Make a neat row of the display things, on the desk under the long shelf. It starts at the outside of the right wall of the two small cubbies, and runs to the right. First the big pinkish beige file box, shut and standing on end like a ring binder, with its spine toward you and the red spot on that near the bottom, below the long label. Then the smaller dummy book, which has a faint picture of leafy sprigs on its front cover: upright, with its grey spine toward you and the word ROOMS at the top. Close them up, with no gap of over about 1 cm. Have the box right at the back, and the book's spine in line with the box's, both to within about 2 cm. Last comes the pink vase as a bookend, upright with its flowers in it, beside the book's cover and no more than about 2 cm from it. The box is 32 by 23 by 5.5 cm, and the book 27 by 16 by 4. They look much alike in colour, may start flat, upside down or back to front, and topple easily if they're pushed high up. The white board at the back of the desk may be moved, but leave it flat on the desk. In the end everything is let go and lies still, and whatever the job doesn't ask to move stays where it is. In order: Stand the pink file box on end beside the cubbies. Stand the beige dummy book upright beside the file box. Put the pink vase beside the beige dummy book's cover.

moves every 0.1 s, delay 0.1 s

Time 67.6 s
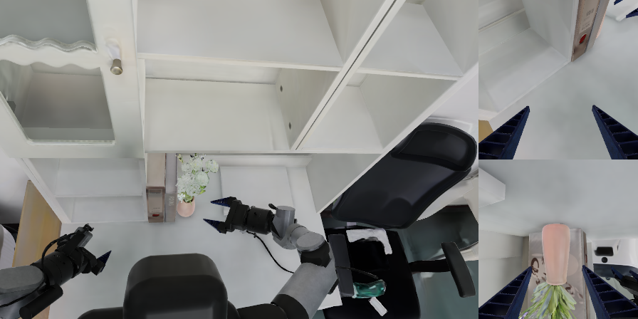C558 R533795367417549529468501405073e599714305 L449780329542564564583500444089e379687259

hold
hold
hold
hold
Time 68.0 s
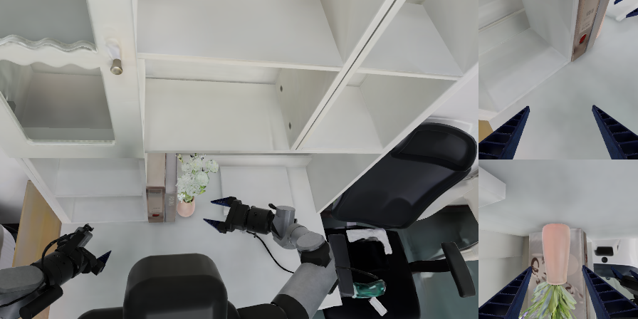C558 R533795367417549529468501405073e599714305 L449780329542564564583500444089e379687259

hold
hold
hold
hold
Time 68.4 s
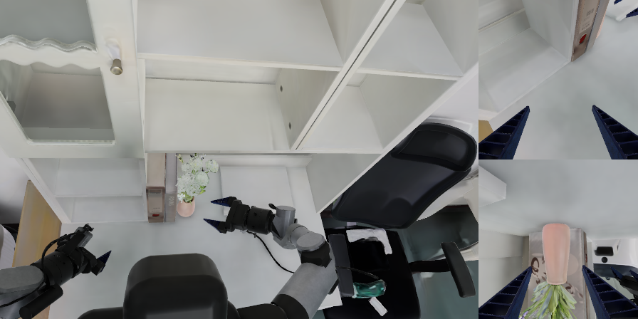C558 R533795367417549529468501405073e599714305 L449780329542564564583500444089e379687259

hold
hold
hold
hold
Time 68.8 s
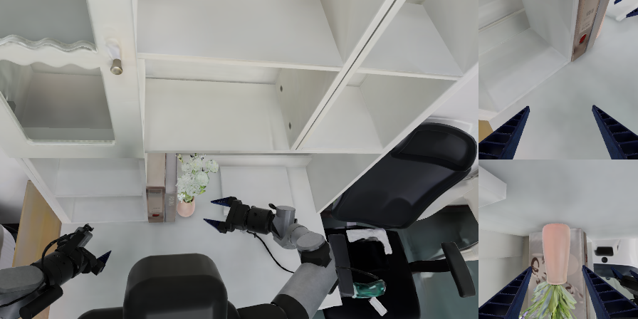C558 R533795367417549529468501405073e599714305 L449780329542564564583500444089e379687259

done
